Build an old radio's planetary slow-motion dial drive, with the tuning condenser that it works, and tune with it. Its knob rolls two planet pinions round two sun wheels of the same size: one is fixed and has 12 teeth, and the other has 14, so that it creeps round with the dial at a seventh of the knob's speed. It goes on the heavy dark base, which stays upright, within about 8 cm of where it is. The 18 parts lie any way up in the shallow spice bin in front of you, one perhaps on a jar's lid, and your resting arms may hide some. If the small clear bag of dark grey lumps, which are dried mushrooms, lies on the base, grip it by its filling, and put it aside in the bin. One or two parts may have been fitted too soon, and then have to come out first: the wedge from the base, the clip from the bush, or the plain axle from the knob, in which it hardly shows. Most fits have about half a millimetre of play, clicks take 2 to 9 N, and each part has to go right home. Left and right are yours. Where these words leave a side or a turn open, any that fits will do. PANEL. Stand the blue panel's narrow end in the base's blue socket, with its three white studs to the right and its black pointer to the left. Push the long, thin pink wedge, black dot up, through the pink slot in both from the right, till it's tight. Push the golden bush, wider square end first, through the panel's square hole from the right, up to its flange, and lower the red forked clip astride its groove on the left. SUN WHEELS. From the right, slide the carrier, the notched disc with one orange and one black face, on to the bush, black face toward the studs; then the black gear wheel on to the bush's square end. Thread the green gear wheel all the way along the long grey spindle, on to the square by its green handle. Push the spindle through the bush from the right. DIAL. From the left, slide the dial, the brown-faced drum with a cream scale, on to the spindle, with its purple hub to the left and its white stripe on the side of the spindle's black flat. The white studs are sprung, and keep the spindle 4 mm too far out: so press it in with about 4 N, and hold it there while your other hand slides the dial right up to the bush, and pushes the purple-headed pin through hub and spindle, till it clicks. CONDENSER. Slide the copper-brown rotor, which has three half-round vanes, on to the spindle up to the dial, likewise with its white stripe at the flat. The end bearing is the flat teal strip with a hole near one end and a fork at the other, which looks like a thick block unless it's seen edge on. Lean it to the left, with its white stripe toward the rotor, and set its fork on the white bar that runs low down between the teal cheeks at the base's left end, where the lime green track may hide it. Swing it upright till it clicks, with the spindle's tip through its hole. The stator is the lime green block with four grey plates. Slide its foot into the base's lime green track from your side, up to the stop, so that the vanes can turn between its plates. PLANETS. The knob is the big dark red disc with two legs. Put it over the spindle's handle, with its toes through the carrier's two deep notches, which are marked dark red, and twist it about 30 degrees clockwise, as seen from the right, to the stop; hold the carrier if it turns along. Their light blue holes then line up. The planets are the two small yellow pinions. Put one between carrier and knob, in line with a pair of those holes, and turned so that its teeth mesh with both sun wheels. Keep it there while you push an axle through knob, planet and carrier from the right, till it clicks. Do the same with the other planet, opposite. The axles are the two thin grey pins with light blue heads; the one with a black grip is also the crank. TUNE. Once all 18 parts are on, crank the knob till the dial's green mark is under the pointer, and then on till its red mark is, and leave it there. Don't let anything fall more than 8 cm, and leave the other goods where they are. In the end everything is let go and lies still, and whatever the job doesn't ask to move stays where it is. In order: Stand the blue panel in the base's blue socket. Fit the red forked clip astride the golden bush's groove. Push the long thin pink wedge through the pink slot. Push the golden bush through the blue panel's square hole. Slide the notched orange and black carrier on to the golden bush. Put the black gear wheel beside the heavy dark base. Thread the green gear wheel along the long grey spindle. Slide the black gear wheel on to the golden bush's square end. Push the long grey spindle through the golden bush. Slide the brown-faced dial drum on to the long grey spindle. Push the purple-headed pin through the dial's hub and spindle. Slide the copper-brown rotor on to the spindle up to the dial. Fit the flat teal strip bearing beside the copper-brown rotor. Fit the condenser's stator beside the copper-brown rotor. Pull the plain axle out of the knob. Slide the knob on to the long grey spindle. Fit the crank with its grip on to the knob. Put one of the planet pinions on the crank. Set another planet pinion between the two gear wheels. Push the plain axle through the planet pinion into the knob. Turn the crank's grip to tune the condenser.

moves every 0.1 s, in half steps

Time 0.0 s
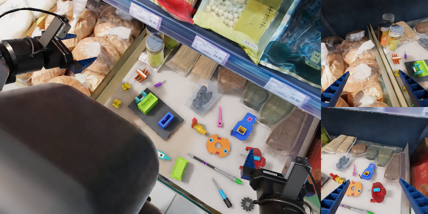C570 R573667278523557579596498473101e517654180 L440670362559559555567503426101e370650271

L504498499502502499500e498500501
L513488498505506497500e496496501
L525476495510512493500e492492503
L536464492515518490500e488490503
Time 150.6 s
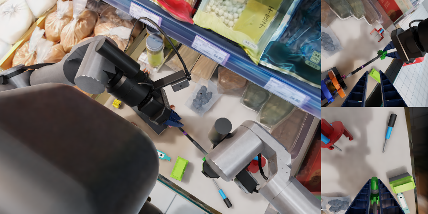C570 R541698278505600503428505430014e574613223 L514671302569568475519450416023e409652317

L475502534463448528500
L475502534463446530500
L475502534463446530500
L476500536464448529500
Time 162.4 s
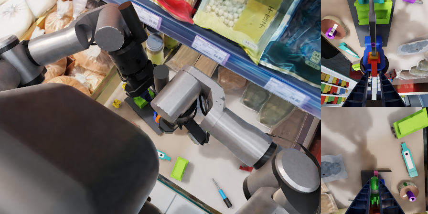C570 R511699309503600503428504431014e555622260 L496686323534587465571500570021e409638330

R495500503 L468462534508500509500
R495500503 L446478559521500520500
R495500503 L426500577531500532500
R495500503 L423520579535500534534e489442530
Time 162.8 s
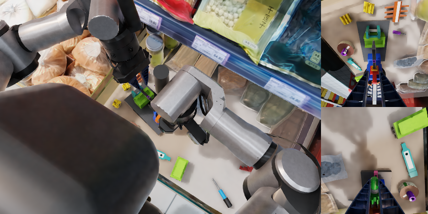C570 R511699309503600503428504431014e555622260 L483684336519596481571500570027e407631335

R495500503 L427530574535500534534e490448524
R495500503 L458556538519502521520
R495500503 L494576502505502507500
R495500503 L502582489
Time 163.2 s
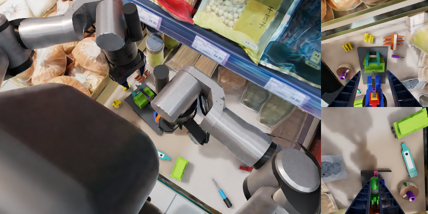C570 R511699309503600503428504431014e555622260 L477694344508599493571499570053e407627336

R495500503 L502572489
R495500503 L502550492
R495500503 L500534493
R495500503 L501516497
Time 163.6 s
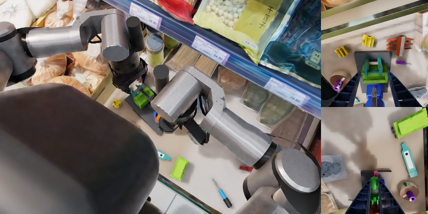C570 R511699309503600503428504431014e555622260 L477705342507599493571500570053e408632334

R495500503 L499506496
R495500503
R495500503
R495500503
R495500503
R495500503
R495500503
R495500503
R495500503
R495500503
R495500503
R495500503
R495500503 L500512500
R495500503 L502522499
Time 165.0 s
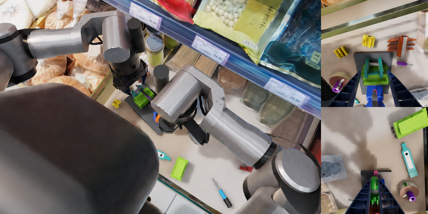C570 R511699309503600503428504431014e555622260 L477707342507600493571500570053e408633333

R495500503 L502526496
R495500503 L501522497
R495500503 L499512498499500498460
R495500503 L500504500500500500460
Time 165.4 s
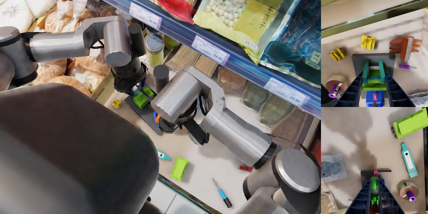C570 R511699309503600503428504431014e555622260 L478711342507599493571500570040e408634332

R495500503 L500500500500500500461
R495500503 L500500500500500500461
R495500503 L500500500500500500461
R495500503
R495500503
R495500503
R495500503
R495500503
R495500503
R495500503
R495500503
R495500503
R495500503
R495500503
R495500503
R495500503
R497500502 L501500497
R498500501 L502500496
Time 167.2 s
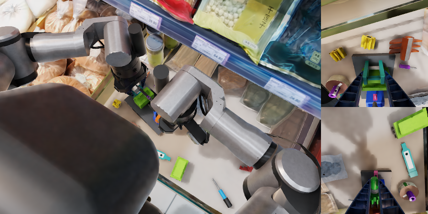C570 R511699309503600503428504431014e555622260 L478711342507599493571500570040e408634332

R501500497 L507500493
R502500496 L511500488
R508502490 L516500482
R516502484 L522500475
